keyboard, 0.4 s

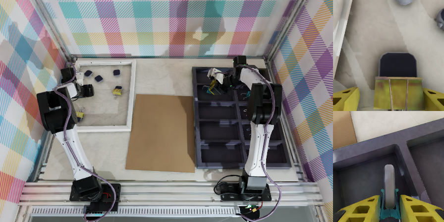R 225 911 672, -63 74 23, 33 -1 94, 19. L -444 947 677, -9 83 55, 99 0 16, 60. Camera 960, -1 86 51, 100 1 0

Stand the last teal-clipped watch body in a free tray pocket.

R> x13 L> r1 x1
